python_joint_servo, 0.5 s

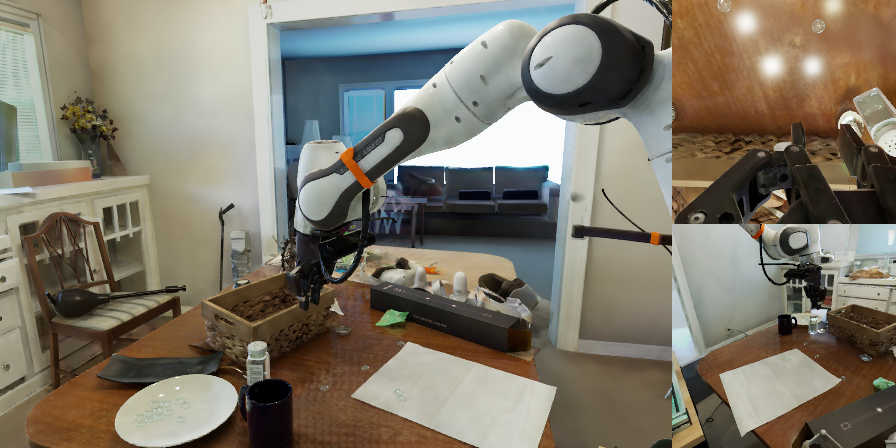R joints -25 23 10 -104 -8 137 1, 662 -192 186, 15 -8 -99, 20 98 -4, 28. Camera 217 545 533, 45 -87 -20, -89 -46 -1
arm.servo_j([-0.432, 0.398, 0.174, -1.810, -0.147, 2.386, 0.012])
arm.gripper.move(0.028)

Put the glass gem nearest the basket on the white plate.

arm.servo_j([-0.493, 0.446, 0.243, -1.882, -0.168, 2.382, -0.465])
